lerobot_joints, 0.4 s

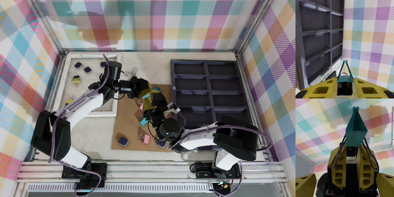R joints 68 92 32 71 48 102, 262 6 249, 94 32 13, 0 36 -93, 68. L joints -26 87 60 -6 51 -62, 306 8 239, 13 -93 -34, 3 -34 94, 17. Camera -167 10 960, 51 0 -86, 0 -100 -1
{"right_j1.pos": 68.2, "right_j2.pos": 92.0, "right_j3.pos": 31.7, "right_j4.pos": 71.4, "right_j5.pos": 47.9, "right_j6.pos": 101.8, "right_grip.pos": 73, "left_j1.pos": -26.1, "left_j2.pos": 86.9, "left_j3.pos": 60.4, "left_j4.pos": -5.6, "left_j5.pos": 51.2, "left_j6.pos": -62.1, "left_grip.pos": 18}

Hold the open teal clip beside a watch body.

{"right_j1.pos": 67.0, "right_j2.pos": 93.0, "right_j3.pos": 32.4, "right_j4.pos": 68.8, "right_j5.pos": 48.8, "right_j6.pos": 102.3, "right_grip.pos": 73, "left_j1.pos": -26.1, "left_j2.pos": 86.9, "left_j3.pos": 60.4, "left_j4.pos": -5.6, "left_j5.pos": 51.2, "left_j6.pos": -62.1, "left_grip.pos": 2}
